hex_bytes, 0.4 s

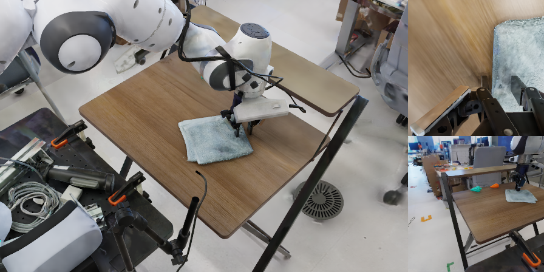R 107 913 846, -2 100 0, -97 -1 -24, 35. Camera 930, 0 74 67, 100 1 0

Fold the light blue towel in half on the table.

8027FB7FD7F88097EDFFF
